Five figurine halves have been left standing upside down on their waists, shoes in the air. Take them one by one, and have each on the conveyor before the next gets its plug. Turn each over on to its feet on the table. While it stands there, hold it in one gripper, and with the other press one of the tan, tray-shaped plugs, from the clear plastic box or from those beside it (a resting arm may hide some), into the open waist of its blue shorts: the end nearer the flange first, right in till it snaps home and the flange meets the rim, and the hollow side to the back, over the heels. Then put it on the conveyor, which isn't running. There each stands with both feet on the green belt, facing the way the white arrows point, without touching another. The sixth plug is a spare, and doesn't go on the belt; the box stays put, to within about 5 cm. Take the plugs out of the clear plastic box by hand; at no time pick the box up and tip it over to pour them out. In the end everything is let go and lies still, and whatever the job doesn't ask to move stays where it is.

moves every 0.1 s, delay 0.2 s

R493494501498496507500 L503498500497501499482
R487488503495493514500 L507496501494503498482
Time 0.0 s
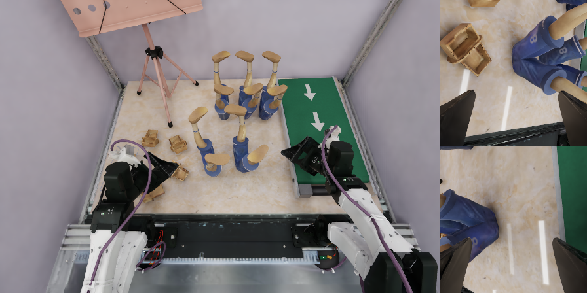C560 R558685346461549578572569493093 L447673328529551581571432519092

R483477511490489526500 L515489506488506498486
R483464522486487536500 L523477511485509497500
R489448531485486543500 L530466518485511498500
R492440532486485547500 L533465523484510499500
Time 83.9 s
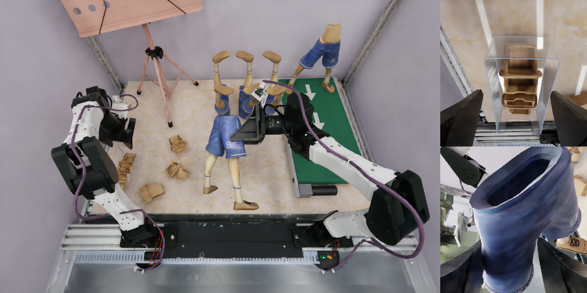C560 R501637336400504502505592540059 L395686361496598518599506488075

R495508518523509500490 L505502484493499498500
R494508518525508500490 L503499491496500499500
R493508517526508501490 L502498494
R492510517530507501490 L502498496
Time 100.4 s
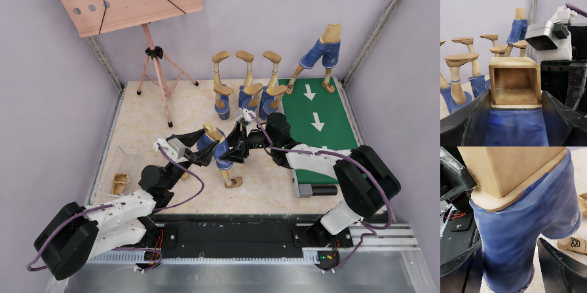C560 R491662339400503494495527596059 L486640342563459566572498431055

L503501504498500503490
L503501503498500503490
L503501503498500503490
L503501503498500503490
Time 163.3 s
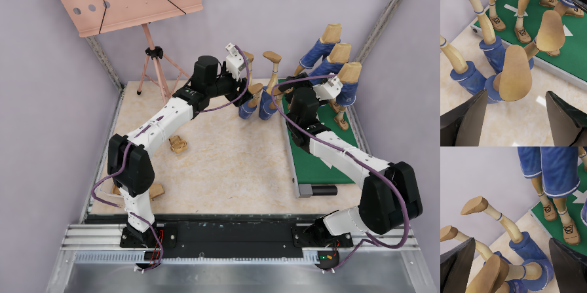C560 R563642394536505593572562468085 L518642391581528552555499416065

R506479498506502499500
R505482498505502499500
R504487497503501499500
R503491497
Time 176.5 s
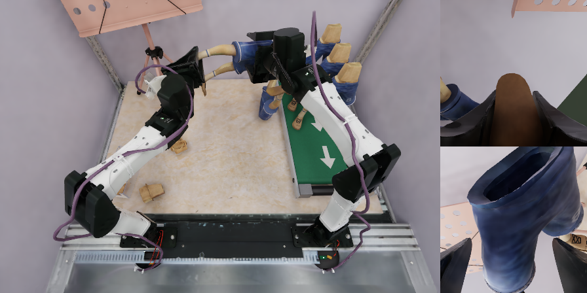C560 R519612402476531592499595467092 L477606389495492600480402491035

hold
hold
hold
hold
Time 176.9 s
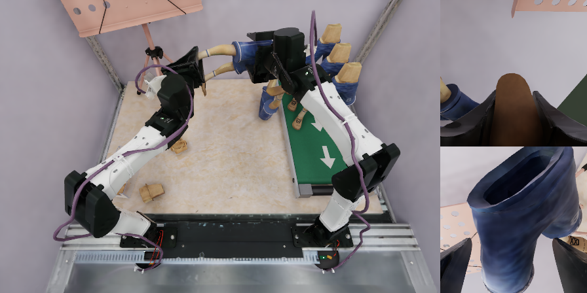C560 R519613402477532592500595468092 L477606389495492600480402491035

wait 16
R500500500500500500460
R500500500500500500460
R500500500500500500460
R500501499499500500460
R500501500499500500460
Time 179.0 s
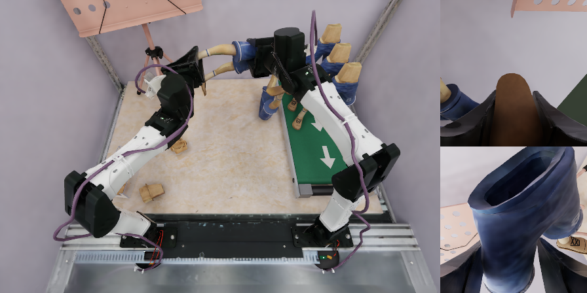C560 R519613402477531592500595468059 L477605389495492600480403491035

R500501500499500500460
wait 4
R501488497502500502490 L501507502498500501540
R503475494505500504490 L503515505496500503540
R503476494505500504490 L503515505496500503539
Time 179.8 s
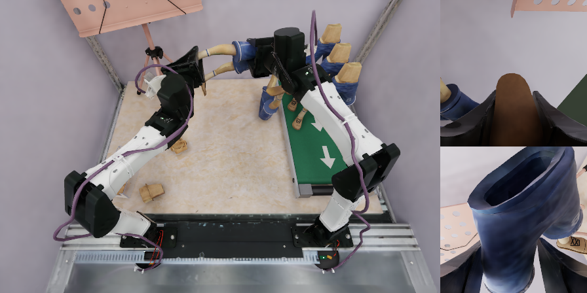C560 R519613402477531592500595468059 L477605389495492600479403491035

R501471496508500505490 L504526507493499508505
R501471496508500504490 L501529502493500509500
R501471496508500504490 L497531498492501509500
R501472496508500504490 L485540489490500510500
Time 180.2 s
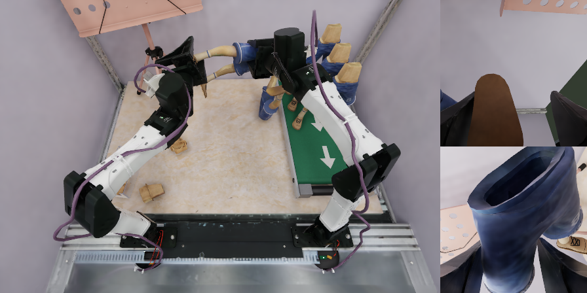C560 R520614402477534591500594465059 L476602389494489599474404487075

R501472496508499504490 L474550480487499511500
R502474497508501503490 L459569485478494517500
R502474497508501503490 L452586495469490522500
R504476498507501502490 L450600511459487534500
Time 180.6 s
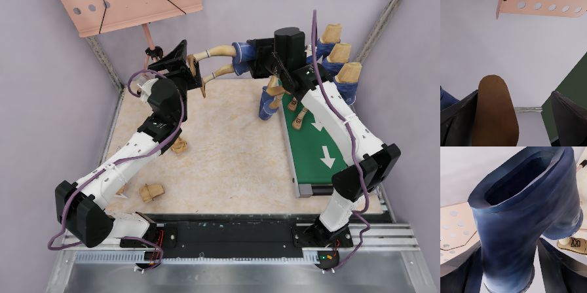C560 R519613401475533591499594465059 L471601383494488599472405487076

R504479498506501502490 L449614520451485544500
R502480497506500503490 L458624520444492556500
R501483497505500503490 L463620513441499562500
R496486495507495500490 L467620500439509566500
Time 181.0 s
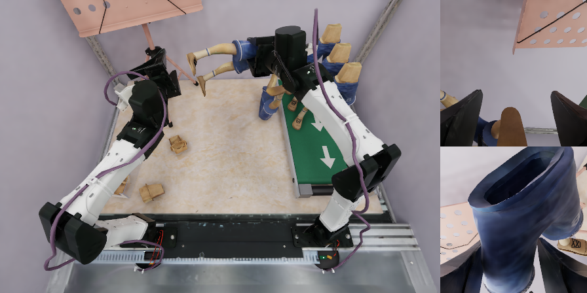C560 R519611401476531592499595468059 L454609383481503598487401500076

R490491494508489495490 L469620487436517566500
R484502488512481488490 L466621472433524562500
R481514484514475482490 L462620461431529558500
R480531476518469474490 L454619448430532551500
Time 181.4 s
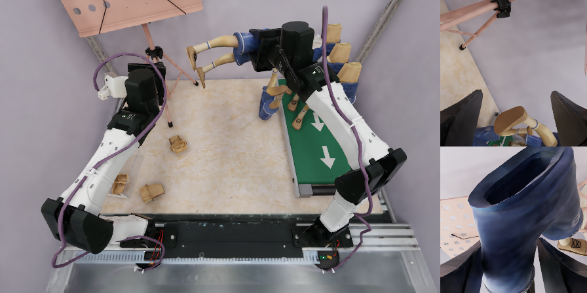C560 R520602400473521594499598478059 L443624386473527592531412535076

R480539471522465469490 L449616438429535545500
R481544465529463467490 L448612428428539538500
R482545460534461467490 L450606422428543533500
R485546456539462467490 L454600416430547524500
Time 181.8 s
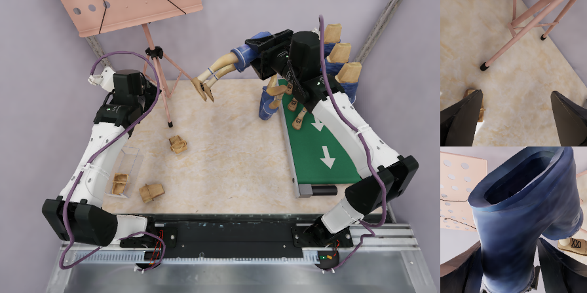C560 R517607393454513588524597498059 L428642379471555579569455557076

R487547454543463468490 L457594412431548516500
R493552455545468468490 L457588409435547507500
R499557456546472469490 L458584407437545499500
R507559460542480470490 L464579409442542492500
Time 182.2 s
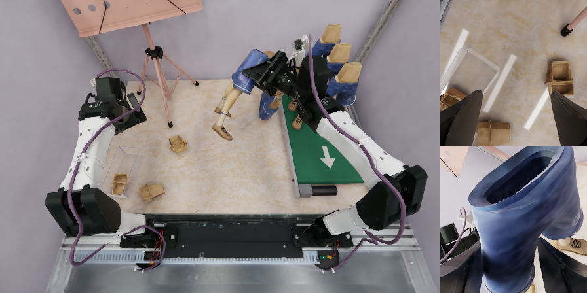C560 R516619381431504572545580539059 L410661365474580554589499545076

R514560463539486472490 L471575412447539486500
R517558468531493477490 L486564423456531484500
R519557473525498480490 L498552434463524483500
R515554480516500485490 L511538447471519484500
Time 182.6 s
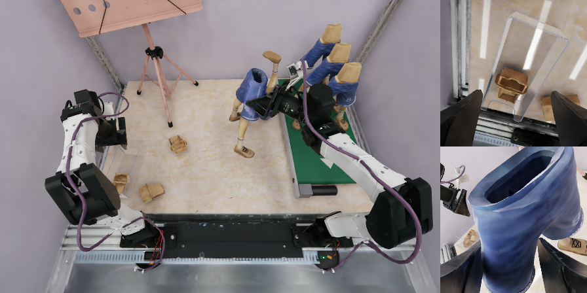C560 R519634368419498559552545572059 L392676351481595526597514519076

R512552486508501489490 L517529456476515486500
R507548493501500492490 L520525459479511487500
R504547497496499493490 L521524460479509487500
R502539499494499495490 L521524460479508487500
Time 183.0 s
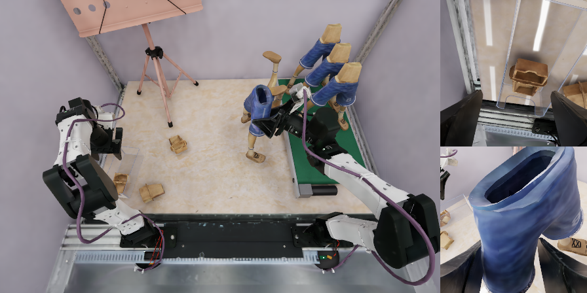C560 R524643361419496559557524579059 L388681346486597518599513507076

R500534499494499495490 L521524460479507487500
R499533499493498496490 L520522461480506488500
R499533499493498496490 L517516467483505490500
R499534499492498496490 L512506475488503493500
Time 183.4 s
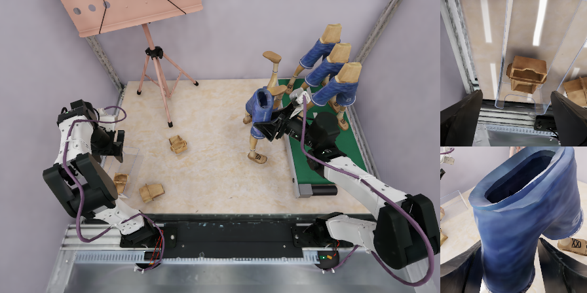C560 R525646361420496560558521579059 L390684344491599513600509502076

R499534499492498496490 L508500483493502496500
R499533499491498496490 L506498488495500497500
R499525499493499497490 L504498492497500498500
R499513499496499498490 L503498495
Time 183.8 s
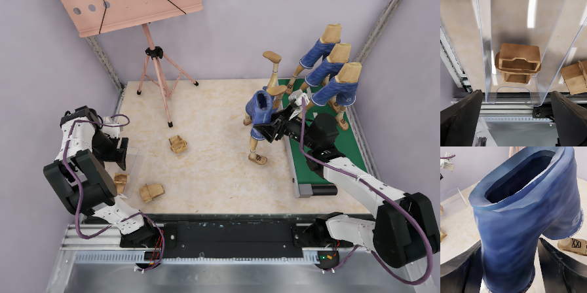C560 R525649361419498559557522579059 L392687338497600503600503497076

R500504499 L501499499
hold
hold
hold
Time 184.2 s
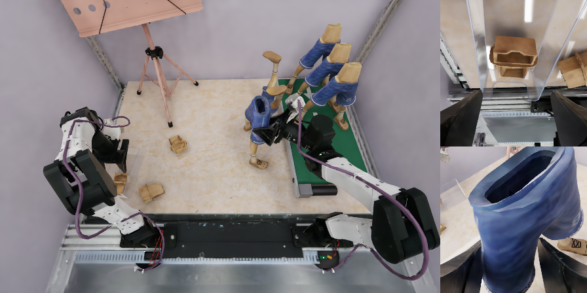C560 R525654360419502559557524578059 L393687336499600500600501497076

hold
R500498500
R500497500
R500497501
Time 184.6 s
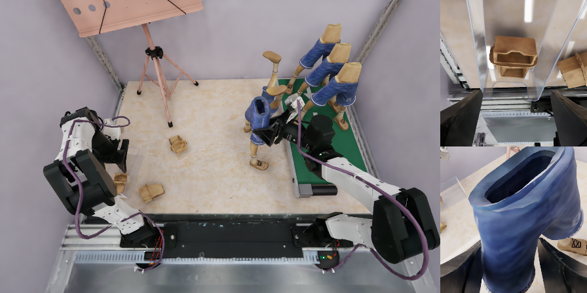C560 R525655360419503558557524578059 L393687336499600500600501497076

R499497501
R500496501
R500496501
R500497501
R500496501
R499497501
R500496501
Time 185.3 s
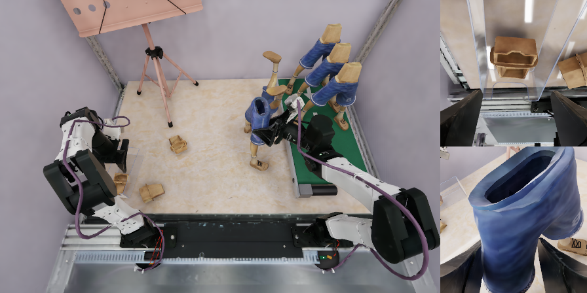C560 R525655360419503558557525578059 L393687336499600501600501497076

R500497501
R500497501
R499495501503500502490 L498504503502502502488
R499494501505500503490 L497508508504506502488
R500502501504500503490 L498517507503507502491
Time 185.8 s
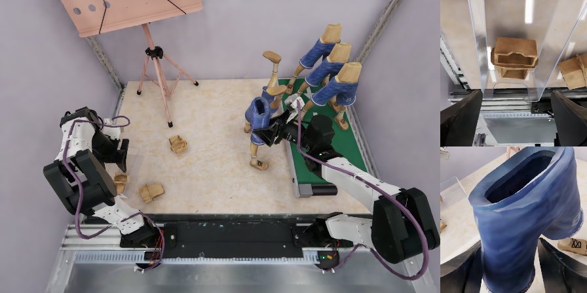C560 R525655360419503558557525578059 L393687336498600501600502497074

R501512501503500503490 L499523507503508502500
R502525499499500502490 L499527506502507502500
R502535497495500501490 L499528506502506501500
R501533495494500500490 L498526506501505501500
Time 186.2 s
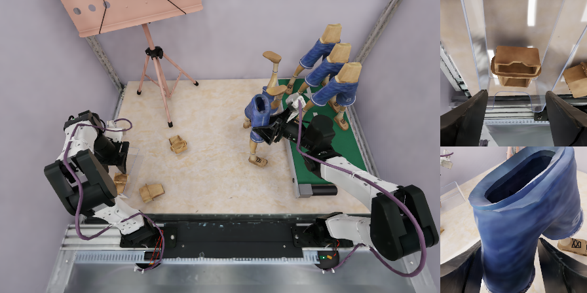C560 R525654362419499559557521579059 L393692336498600503600502495064

R500526494495499500490 L499526504500504500500
R501516494497499501490 L501523501498504499500
R501512494 L502521499496503499500
R501511494 L502515500497503499500
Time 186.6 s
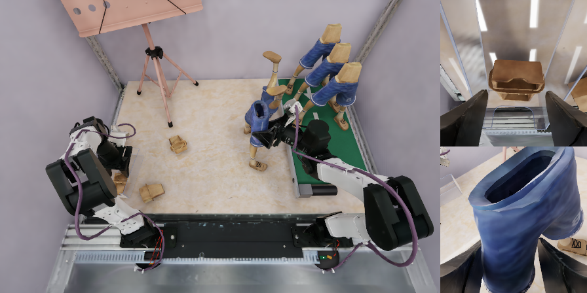C560 R525661362419502559557524578059 L393699336497600504600503493064

R500511494497500501490 L501511501497503499500
R500512494496500501490 L501508501498503499500
R500513494496500501490 L501507501497503499500
R500511495497500500490 L502507501497503499500
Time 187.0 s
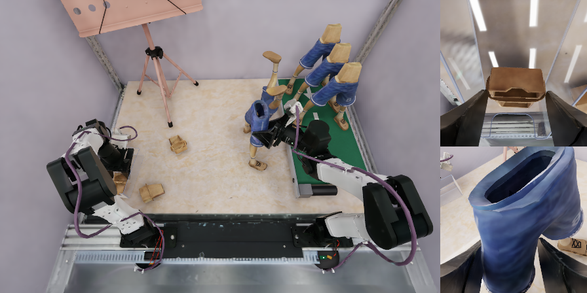C560 R526661362419501558557524579059 L393701336497600504600503493064

R500507497 L502507500497503499500
R500504499 L501506500498503499500
R500504499 L500503501
R500504499
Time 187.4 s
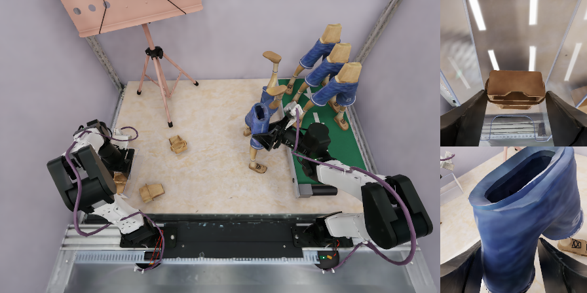C560 R526663361419501558557525578059 L393702336498600502600502492064

R500504499
R500504500
R500503500
R500504500
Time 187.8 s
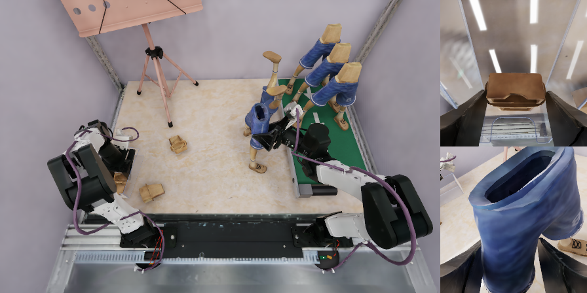C560 R526663360419501559557525578059 L394703336499600501599502490064

R500504500
R501503500
R500503500
R500503500
R500503500
R501503500
R500503500
R500503500
R500503499
R500503500
R500503500
R500503500
R500503500 L500500500500499500460
R500503500 L500500500500499500460
R500503500 L500500500500499500460
R500503500 L501500500500500500460
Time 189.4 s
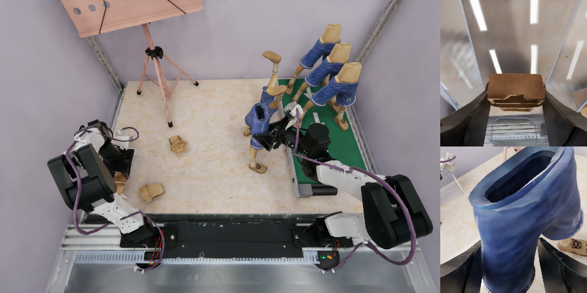C560 R526663361419501559557525578059 L394703336499600502599502490056

R500502500 L500500500500500500460
R500503500
R500503500
R500503500 L503495496497499499490
R500502500 L506490491495499498490
R500502500 L506479492495500498490
R500502500 L506469494495499498490
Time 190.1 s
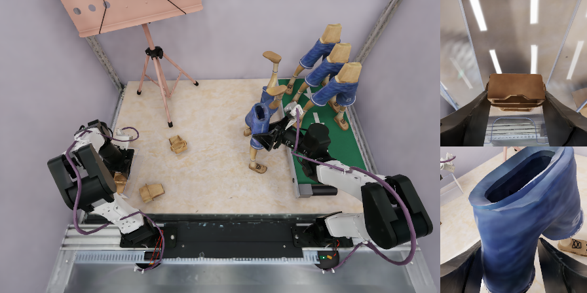C560 R526663361419501559557525578059 L394703336499600502599502490056

R500502500 L505460497497499499490
R500502500 L504456499
R500502500 L507457500499496500490
R500502500 L509458501500493500490
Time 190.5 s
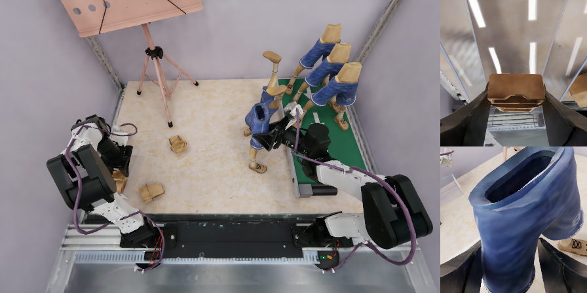C560 R526663361419501559557525578059 L394697337500600500599500489056

R500502500 L518465501501488501490
R500502499 L525470499501484500490
R500502499 L534475498502479500490
R500502499 L538476497502475500490
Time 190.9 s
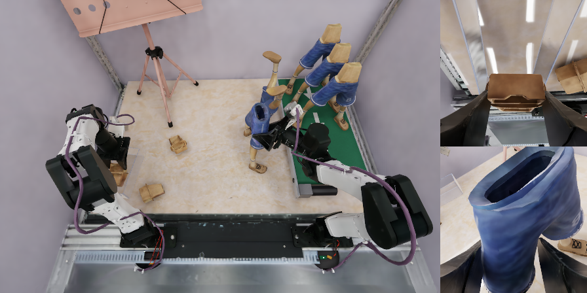C560 R526663361419501559557526578059 L396688340499600501600501495056

R500502499 L544478502504469500490
R500502499 L549482504504464500490
L559492508504458499490
L566502510503453498490
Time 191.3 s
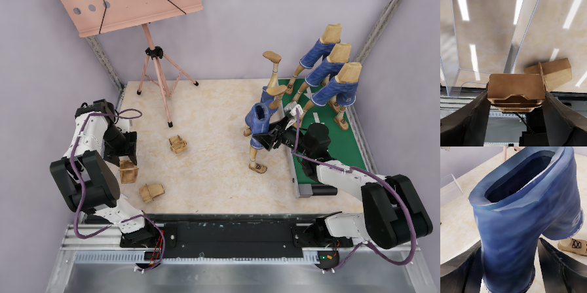C560 R526663361419501559557526578059 L407684341499600502599501514056

L572513508502451497490
L573520508501450498490
L565522505502456499490
L556522504503462500490
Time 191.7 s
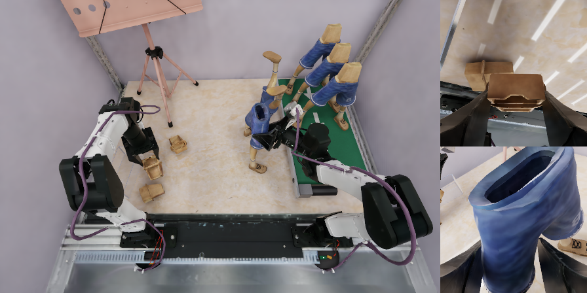C560 R526663361419501559557526578059 L428686344499600501588500547056

L537524501502472500490
L522524499501480501490
L507520498499487502490
L499517496498491503490
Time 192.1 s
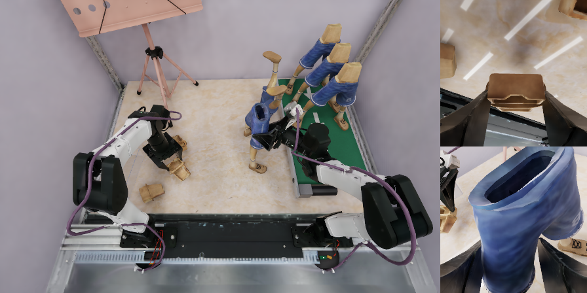C560 R526663361419501559557526578059 L447694343500600501571499570056

L496511496498495503490
L495507496499497503490
R500502499 L495503496499498503490
R500502499 L495503496499498503490
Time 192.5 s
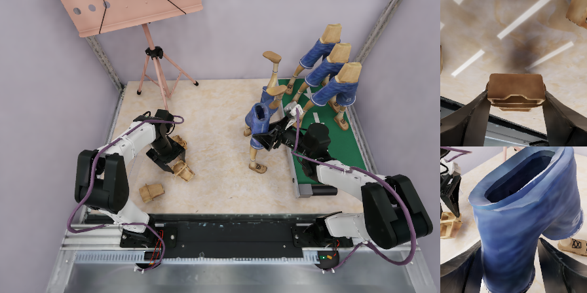C560 R526663361419501559557526578059 L448698343500600500565500576056

L495503495499498503490
R500502499 L495503495499499503490
L495502496499499503490
L496500498
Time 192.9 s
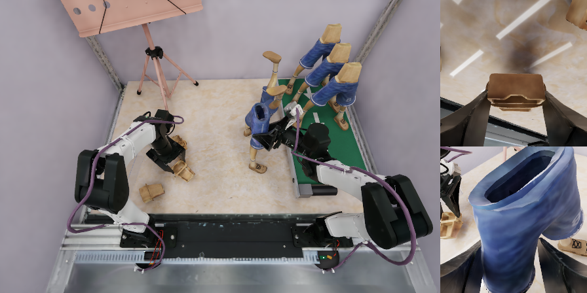C560 R526663361419501559557526578059 L448698343500600500565500576056

R500502499 L497499499
R500502499 L498499499
L499499498
hold
